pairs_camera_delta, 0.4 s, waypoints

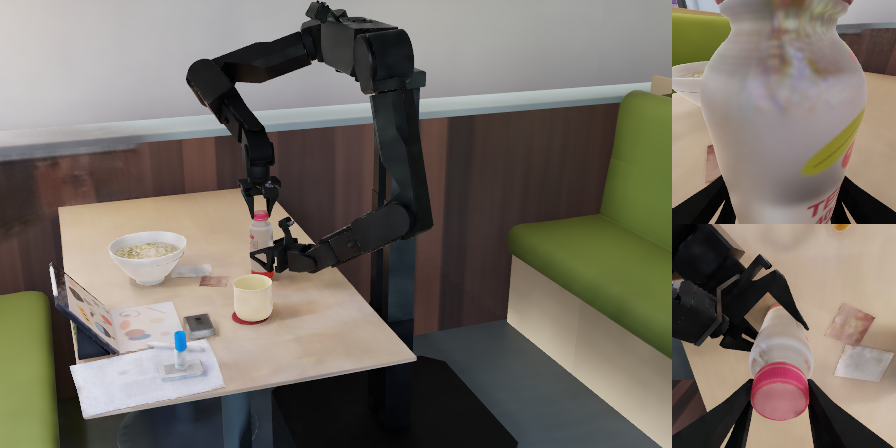R -198 -27 2100, 0 94 35, -94 11 -31, 40. L -203 73 2140, -89 -10 45, 46 -31 83, 59. Base. Camera 879, 0 -94 -34

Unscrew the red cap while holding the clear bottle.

R: position x=-1 y=-3 z=-2 rotation rx=+0.3 ry=-42.5 rz=-15.3 grip=-40 | L: position x=-2 y=+2 z=-3 rotation rx=-0.2 ry=-0.5 rz=-0.3 grip=-40 | base forward=+0 left=+0 turn_left=+0.0
